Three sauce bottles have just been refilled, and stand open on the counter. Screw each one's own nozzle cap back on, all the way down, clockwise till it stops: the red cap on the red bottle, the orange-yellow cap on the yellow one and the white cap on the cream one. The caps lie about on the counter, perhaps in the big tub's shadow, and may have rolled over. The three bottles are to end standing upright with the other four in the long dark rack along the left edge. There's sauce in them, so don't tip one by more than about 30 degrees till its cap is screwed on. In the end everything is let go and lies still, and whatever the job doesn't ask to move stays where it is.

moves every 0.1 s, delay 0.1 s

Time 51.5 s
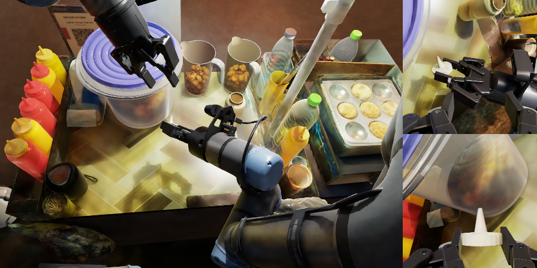C561 R486648340433547557570566527045 L488607340546587481581450468060

R511441499550467494490
R512438498551469497490
R511442498546475500490
R510450498541481501490
R505472499523490501490
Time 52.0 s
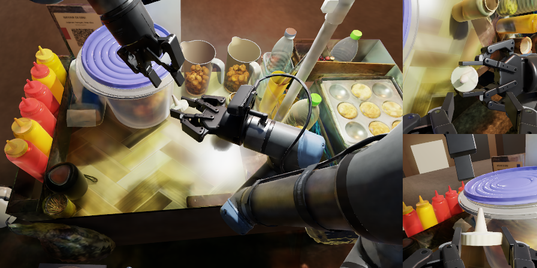C561 R491623339410513542543512589045 L489607340546586480580450467060

R502488500509496500490
hold
R500498500
hold
hold
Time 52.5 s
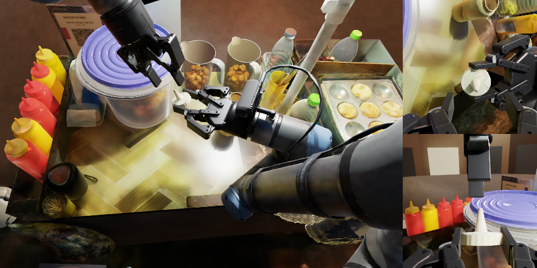C561 R492618339408508538538500593045 L489607340546586480580450467060

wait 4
L505509499
L509518498501499500500
L513525497
L513525496
L512521495
